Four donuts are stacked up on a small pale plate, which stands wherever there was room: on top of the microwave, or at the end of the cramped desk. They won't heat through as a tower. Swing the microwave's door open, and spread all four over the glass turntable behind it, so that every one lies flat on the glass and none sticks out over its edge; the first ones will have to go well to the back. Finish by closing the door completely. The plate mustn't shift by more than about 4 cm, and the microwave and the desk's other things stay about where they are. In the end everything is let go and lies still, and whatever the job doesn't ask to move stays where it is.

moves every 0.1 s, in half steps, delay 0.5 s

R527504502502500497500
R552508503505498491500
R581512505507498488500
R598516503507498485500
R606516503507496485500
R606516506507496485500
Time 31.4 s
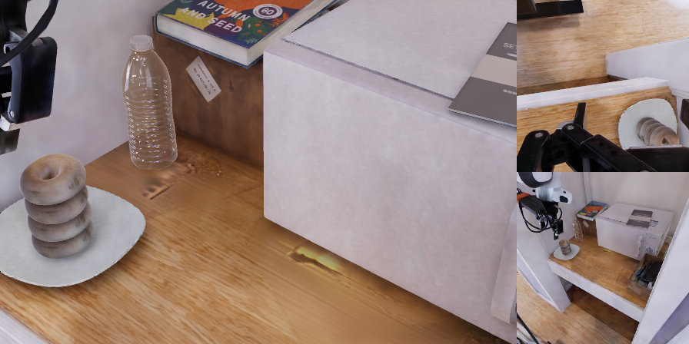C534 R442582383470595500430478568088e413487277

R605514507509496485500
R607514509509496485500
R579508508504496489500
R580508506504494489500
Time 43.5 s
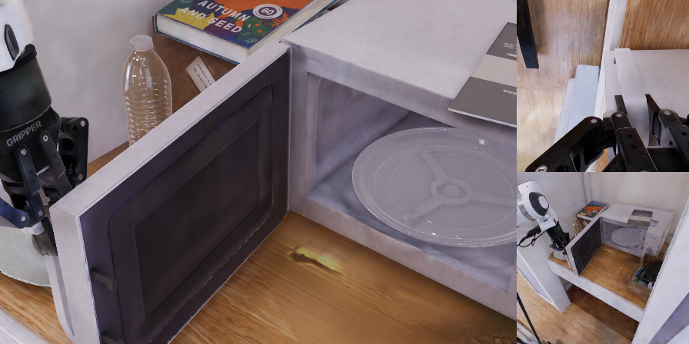C534 R454615389523596486552500586022e419490297

R503492499
R503492499
R503492499
R503492499
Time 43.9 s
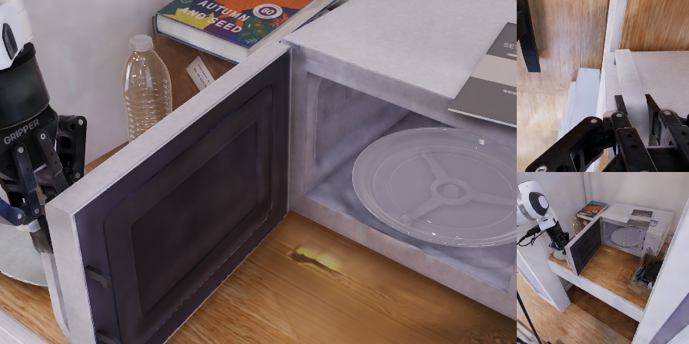C534 R454615389522596486553500585022e419490297

R503492499
R503492499
R503492499500498500527
R503492499500498500527
R503492499500498500527
R498512492499498502518
R492538486496498502509
R491552483
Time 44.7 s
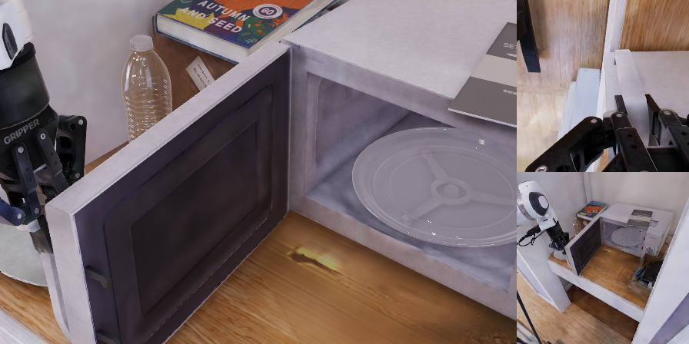C534 R454615389522596486553500585022e419490296

R493548489
R497534498
R499518506
R500504507
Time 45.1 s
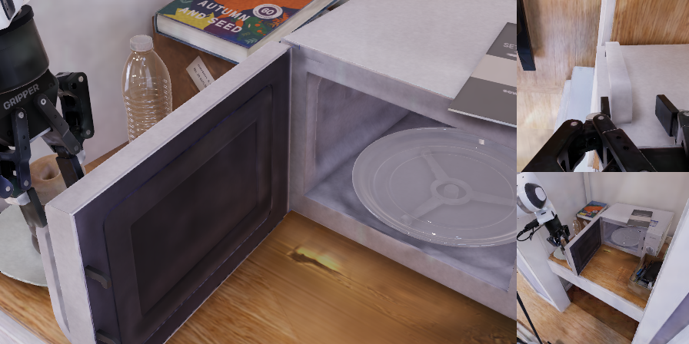C534 R455608391524596488552498586049e419490294

R501496505
R503492502
R502466501
R502438501
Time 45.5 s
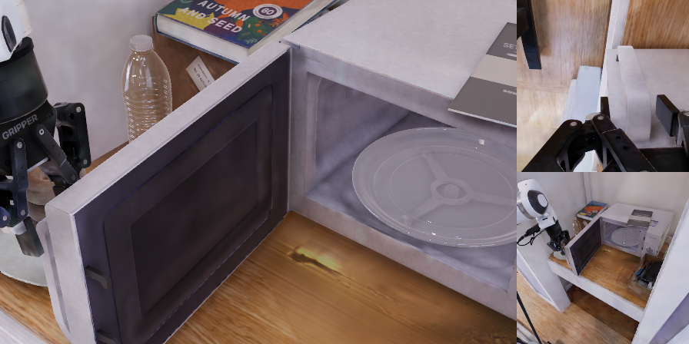C534 R453615388522596485551501586049e419490296

R502396501501496498500
R500364496498490499500
R498382496497472498539
R496414495495460497539
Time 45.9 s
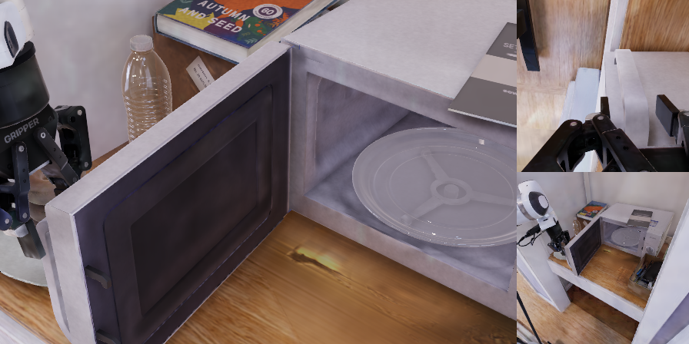C534 R454615389522596486551501586049e419490296

R496454495493450496536
R499478495492446493527
R503490495492444490519
R502492497495442490510
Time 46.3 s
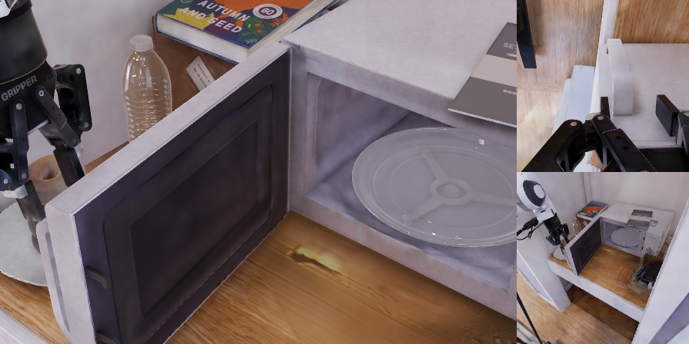C534 R455603391524597489549498587051e418489292

R502490497497440489500
R502488497499440490500
R502486497499440490500
R502486497499440490500
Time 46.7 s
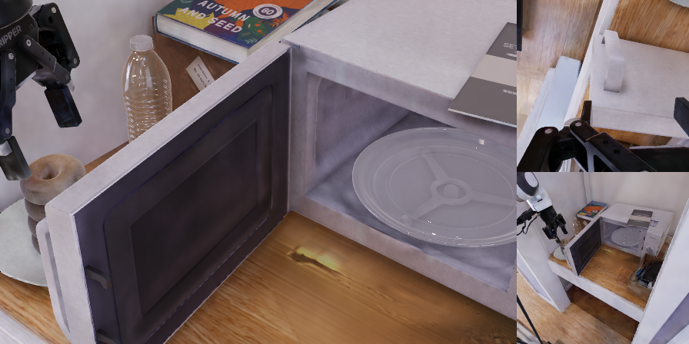C534 R455594392527596494525499597088e416488285

R505486496501442491500
R505488496501442491500
R506488494501442491500
R503488495502440489500
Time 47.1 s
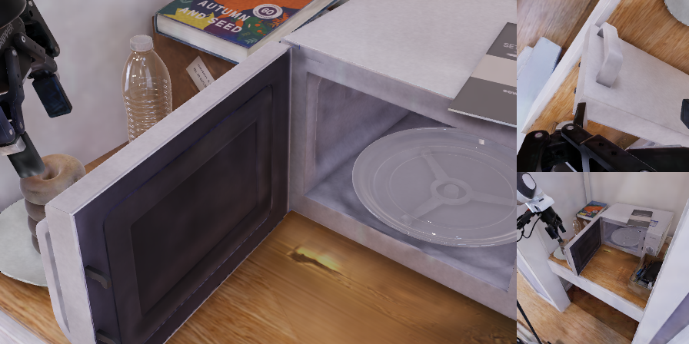C534 R455594393531595500501499600088e416488283

R503488495502440489500
R500490496503440490500
R499490502503440490500
R495490509503442490500
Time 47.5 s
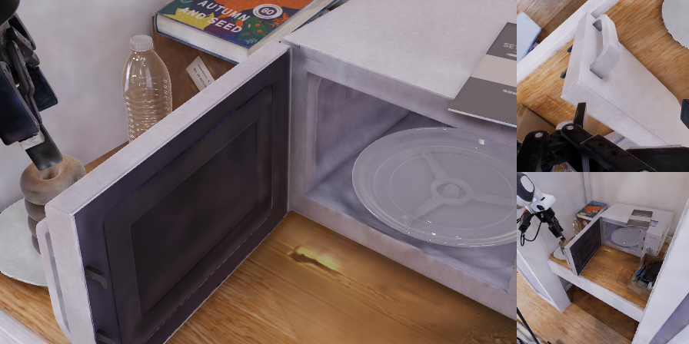C534 R455593395532594510473499596088e415487279

R488490521507442488500
R483492532508442486500
R478494545511442486500
R474496554511444486500
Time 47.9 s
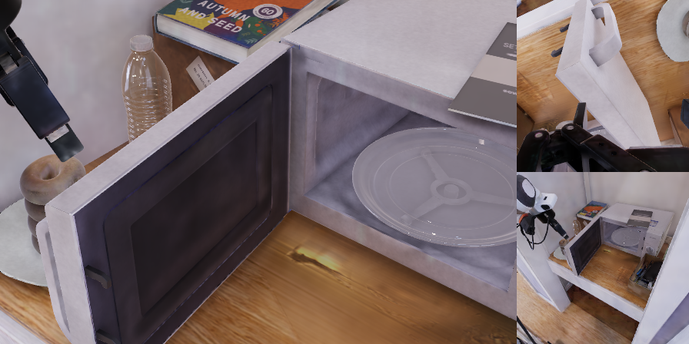C534 R456592396531593521447499585088e415487274

R471498564513444487500
R471502571513444487500
R472506574514444488500
R471508576515446490500
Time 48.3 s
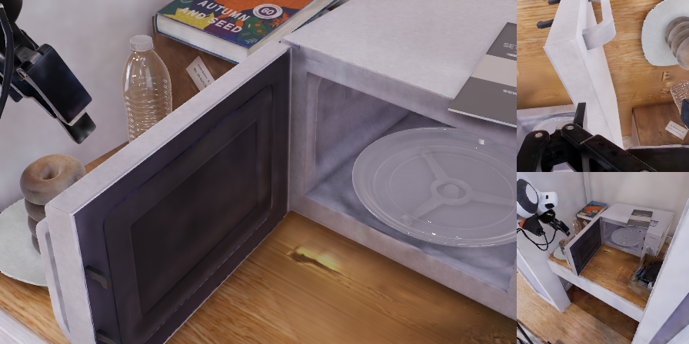C534 R455590401527590535423498564088e416487273

R469522579515454490500
R465536584518464490500
R467544578515472490500
R467562574515486490500
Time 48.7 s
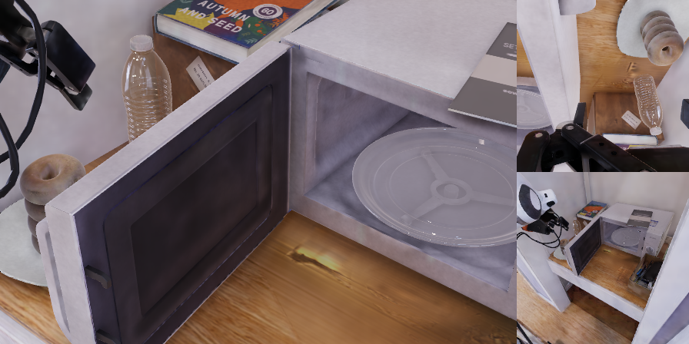C534 R450588411521584550409498541088e418487277

R470568566511494493500
R478556552508500491500
R478560552509506489500
R482540545506504490500
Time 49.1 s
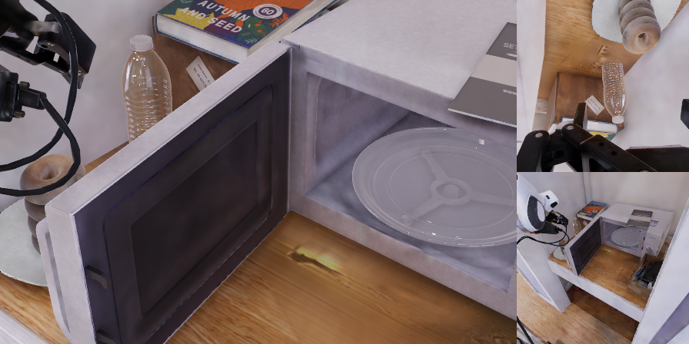C534 R445591421512578561403497523088e420488286

R477554538506508490500
R481564528505512491500
R479568523504516493500
R476566521502514492500
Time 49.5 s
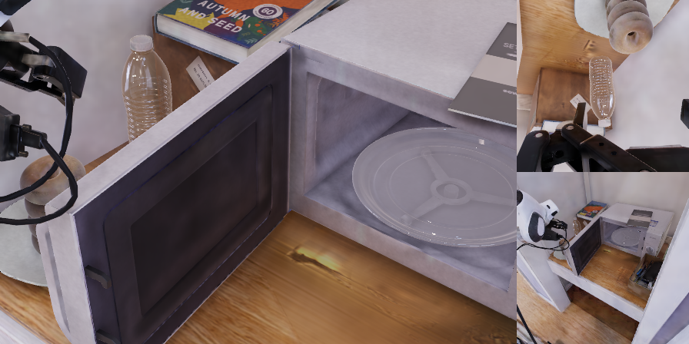C534 R442600427513574566403497523088e416491299

R481544524503510495500
R485534521503510495500
R488526516502510497500
R488524512501510498500
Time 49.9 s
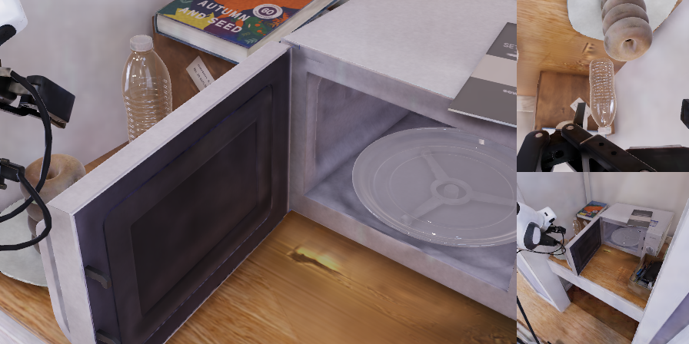C534 R438609429519572567404498529088e409495309

R484522511501508498500
R486520512501506498500
R486518512501506498500
R488516512501506498500
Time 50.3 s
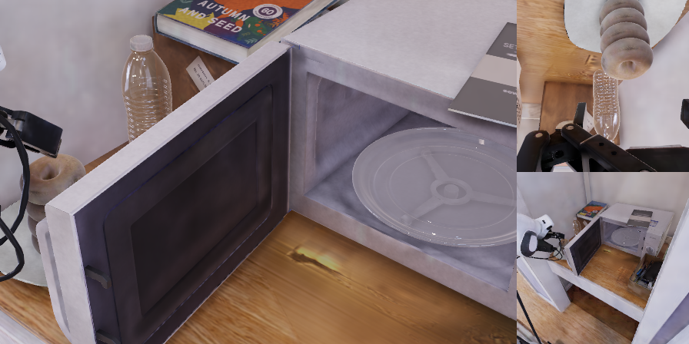C534 R436615429524571566406500534088e403499316

R486516512503506499500
R487512513
R489506514
R489502514e475512506
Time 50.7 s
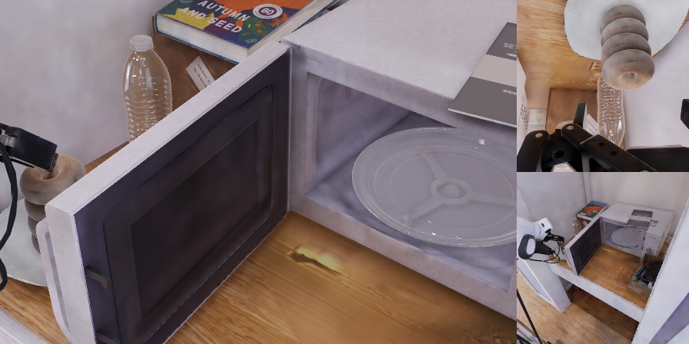C534 R435619428527572565408500538088e399501318

R489498514
R486498515
R487500513
R488500512
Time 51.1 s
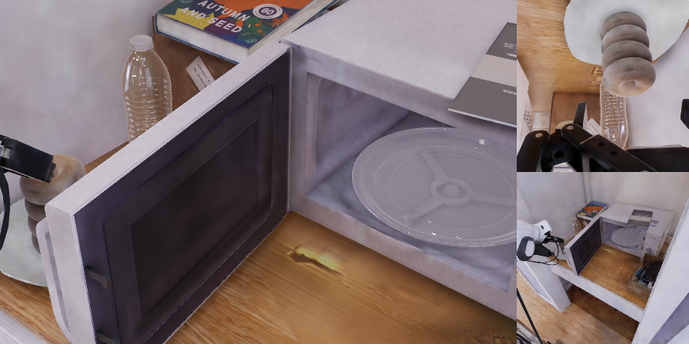C534 R435621428529571564409500541088e396503320

R495502509
R498502503
hold
hold
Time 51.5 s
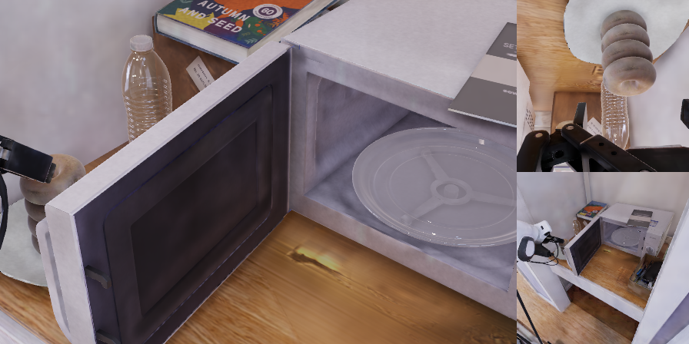C534 R434621429529571564409499542088e394503320

hold
hold
R503518511
R505534522
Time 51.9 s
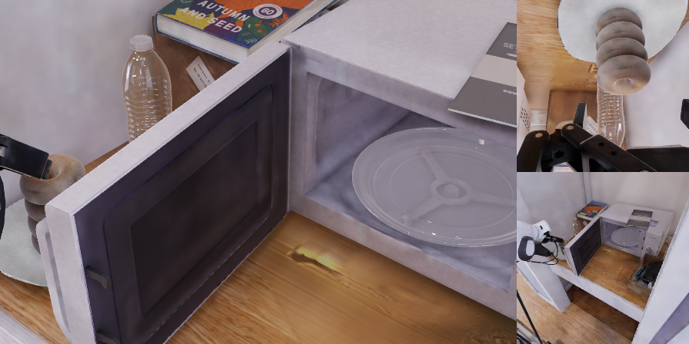C534 R434621430529570565409500541088e393504321

R515554537
R521570550501502498500
R525568555
R523562558
R520550559
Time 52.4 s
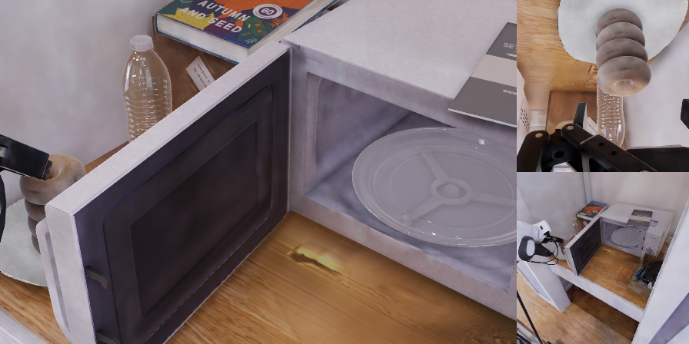C534 R433622430529571565409500541088e393505322

R519542558507498500500
R519534554507498500500
R518530551507500500500
R513520536506500501500
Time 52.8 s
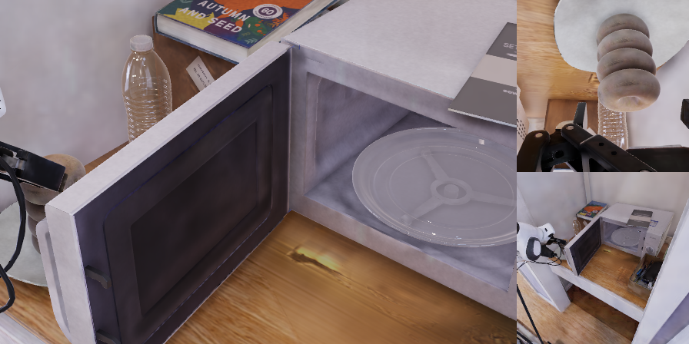C534 R436630435529572563409501542088e393511329

R503512525
R497506512
R496502507
R495502504503498502460
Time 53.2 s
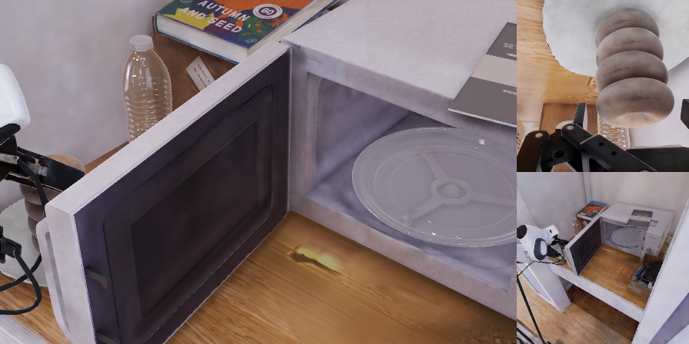C534 R439636442530571564409502541088e394517336

R496502502503500502460
R499502502503500502460
R502500501502500501460
R502500501500500500460
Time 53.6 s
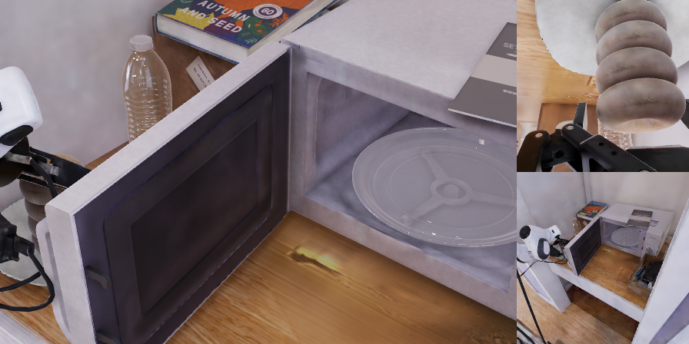C534 R441638446530570564409502542088e395520338

R500500500501500498460
R500500500501498498460
R498500499501498498460
hold
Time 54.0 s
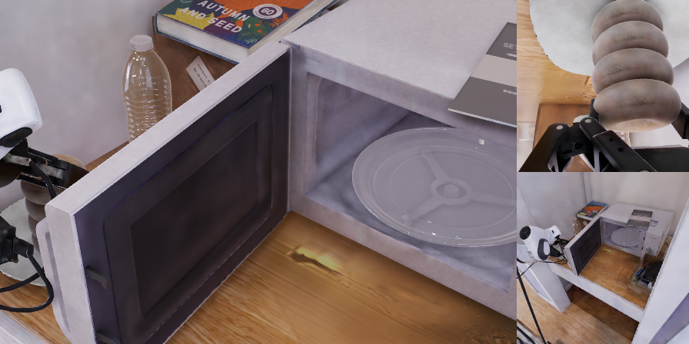C534 R440638446530570565409500541065e396521339

hold
hold
hold
R499478497
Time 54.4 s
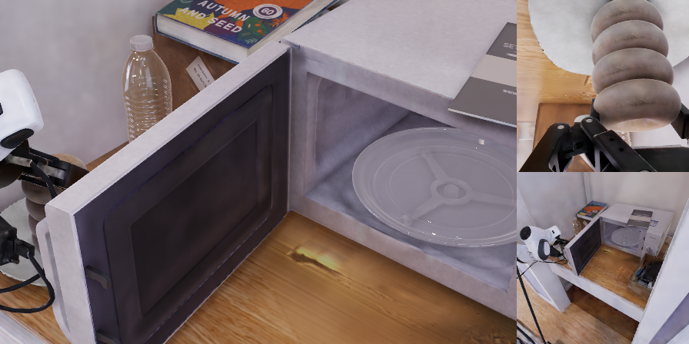C534 R440638446529569566409499541065e396521339

R500456496
R499434495
R499414490
R498432485
R496456476493502503490
R495480474492504502490
R498492473492504502490
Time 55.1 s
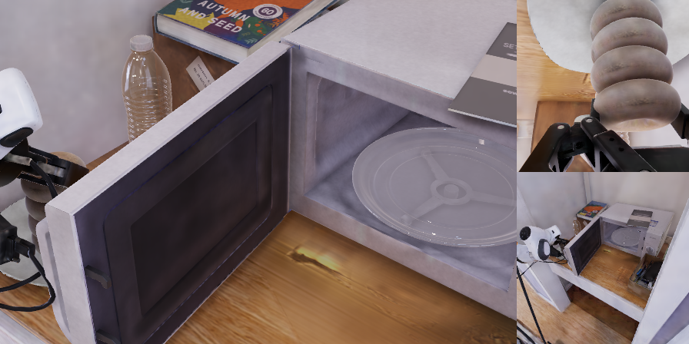C534 R440637447529569567409500541065e396520339

R498496476493504503490
R499494478495504501490
R499492483
R500492488
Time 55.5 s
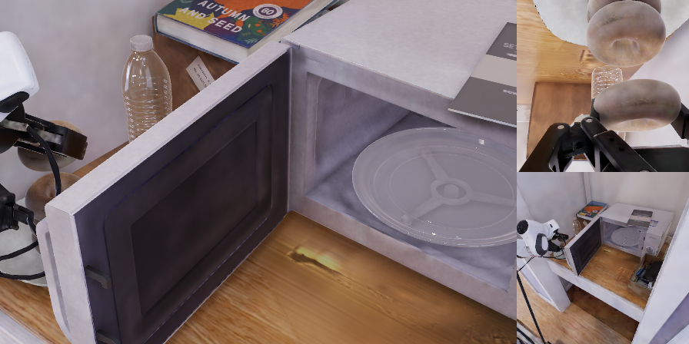C534 R440628448529567568408500540065e396516335

R497494493
hold
hold
R502500504
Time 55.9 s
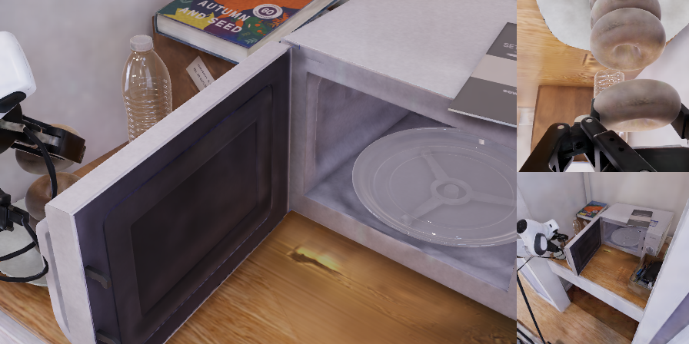C534 R440628446530569566409500541065e395514333

R502502504
R501502505
R501502505
R501502505
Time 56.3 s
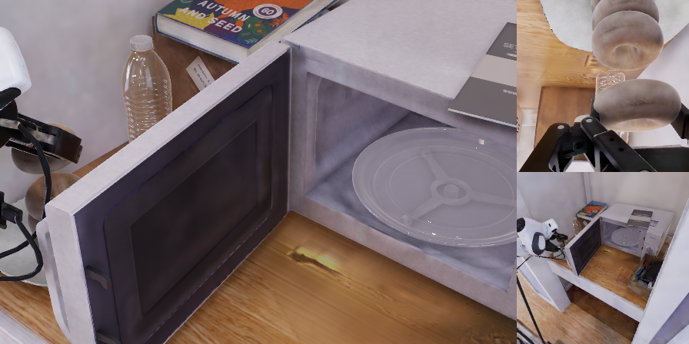C534 R440627445530570565409500542065e395513332

R501502505
R501502505
R501502505
R505474508503496499490
R509446512503494499490
R516402517505488499490
R521368520505486499490
R536350510504484500490
R549342499504486500490
R573358479504490500490
R593376463507496500490
R592416448504500500490
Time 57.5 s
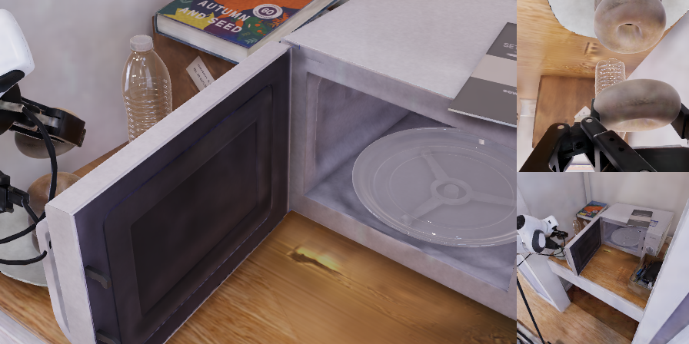C534 R442618448529567568408501539065e398509328

R585448444504502500490
R574468444503504499490
R546482458
R544484461504502500490
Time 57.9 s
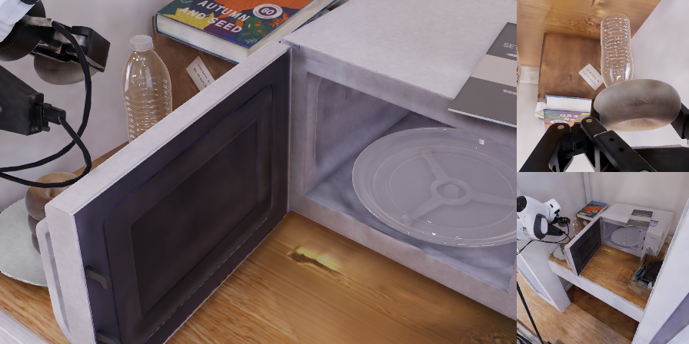C534 R451598449527564572406501535065e406501320

R552484461504502500490
R566482456507506500490
R551482463506506501490
R549482464508506502490
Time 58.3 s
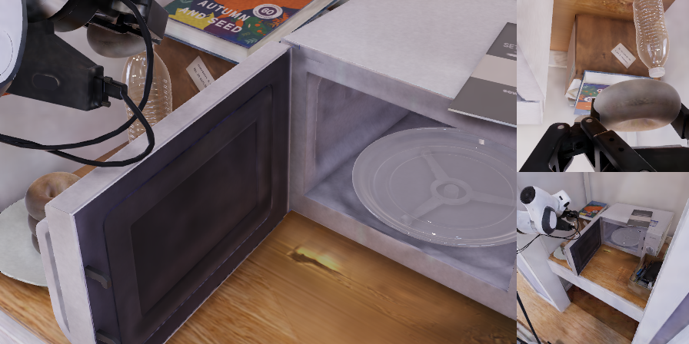C534 R468589442531563572408501539065e415496312

R549480464508506502490
R562480460511506502490
R548484466508506502490
R549490464508506502490
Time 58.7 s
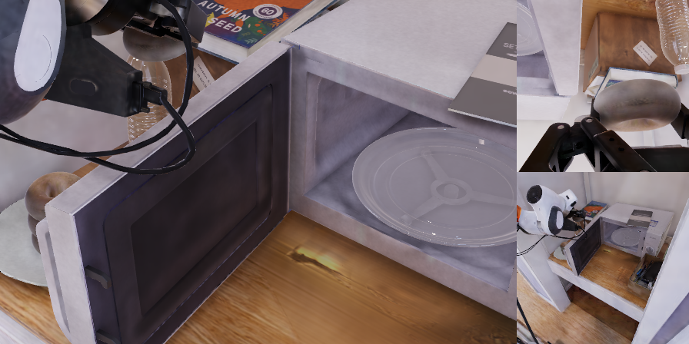C534 R479587437534562571409503542065e419495309

R549494464507506504490
R559498461507508504490
R547498468507506504490
R549508469507508504490
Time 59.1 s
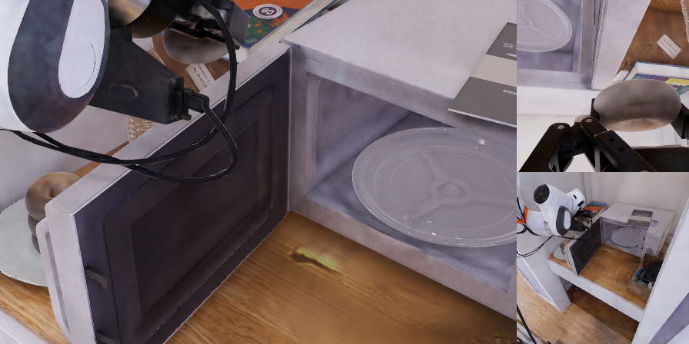C534 R490585432538560570411503545065e422494307

R548520471506508506490
R555532470503508507490
R544530477504506505490
R546542481501506505490
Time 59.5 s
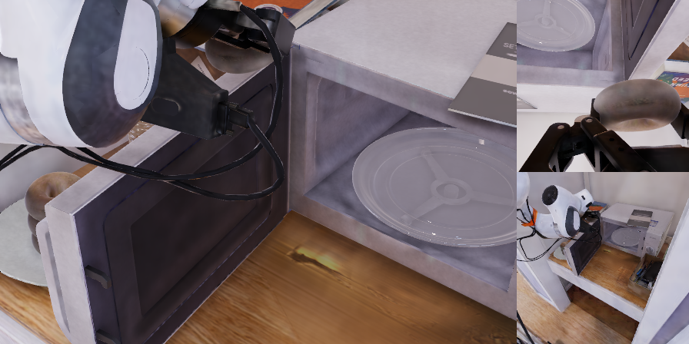C534 R499585427540560569412503548065e426494306

R545552487500508507490
R549562488500508507490
R541552494501506505490
R541558494500506507490
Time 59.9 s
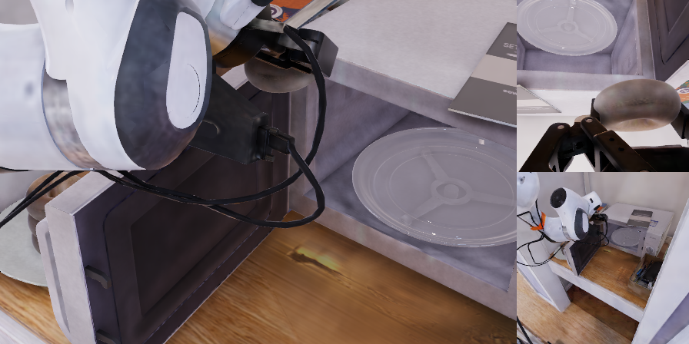C534 R509588419543561567415503553065e430495306

R542564497500506507490
R546572493499508509490
R538560499500506507490
R540564508500504507490
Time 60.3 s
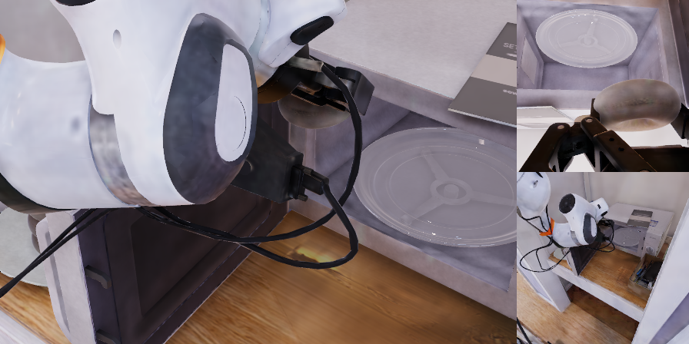C534 R516594415545563563417503556065e433496308

R543568514501504505490e557544534
R551578517502504508490
R542566516501504505490
R547566523
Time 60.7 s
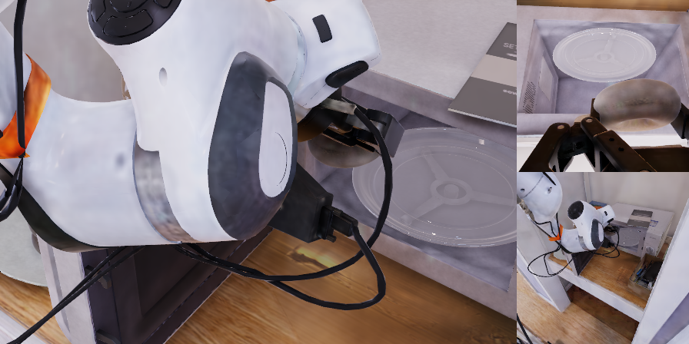C534 R523603411546567559419503559065e437500312

R550568533
R554574542504502500490
R546564540
R548566545506500501490
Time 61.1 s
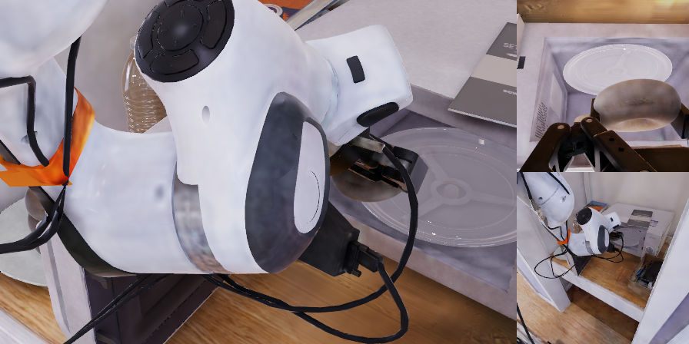C534 R529612410545569556421502561065e444504316

R551566552509500501490
R557570556509500501490
R548560548509500501490
R549556558511500497490
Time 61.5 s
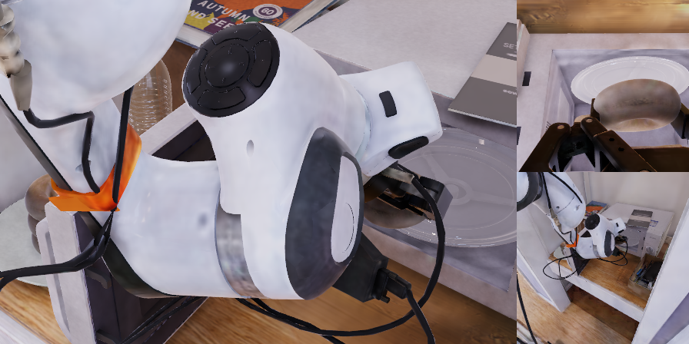C534 R537622412546570554422502563065e451512321

R552550569514500497490
R553544574516500496490
R558540582520500494490
R562536587522500490490
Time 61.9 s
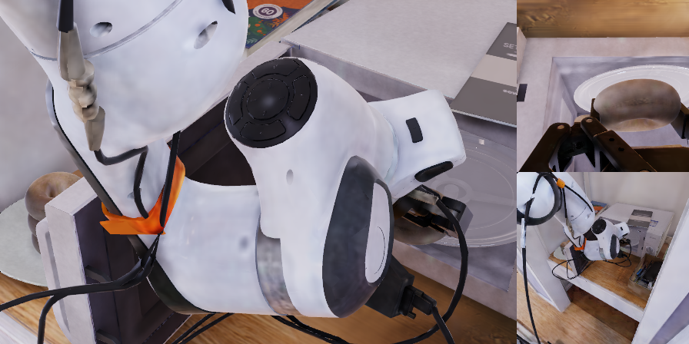C534 R544630417546570554422503563065e457521325

R554530577521500492490
R555528580522500490490
R556526581524500487490
R556524578526500488490
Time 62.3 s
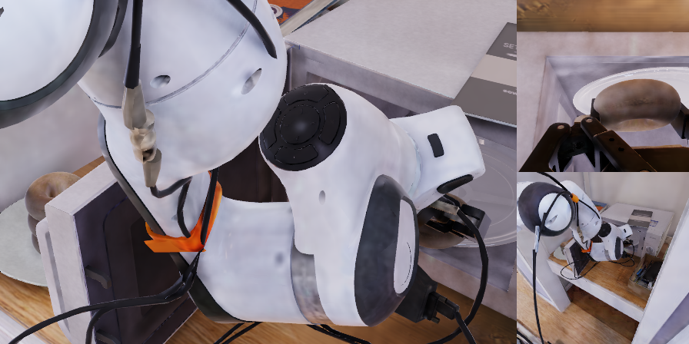C534 R551636424548567556422503563065e462531330

R552526573524498487490
R538522553518498490490
R523516535514498492490
R513510522512498496517
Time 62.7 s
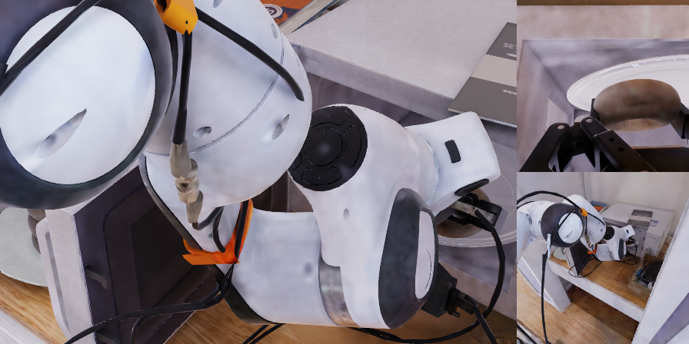C534 R559638434552560561423502564065e465544334

R506506513509498496517
R504506509508498498517
R501506505507498500511
R499508502
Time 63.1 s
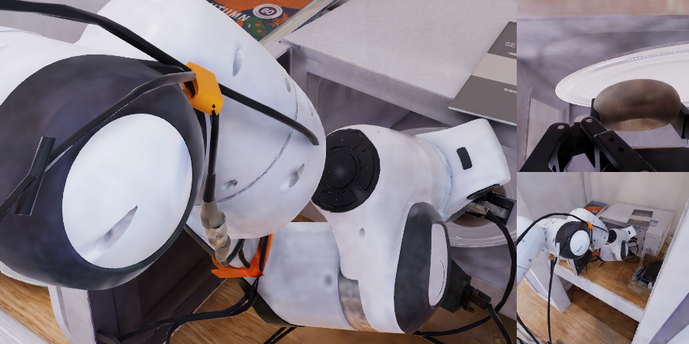C534 R564641441554554564423502564065e467555336

R497508501
R496506502
R495502504
R496498502
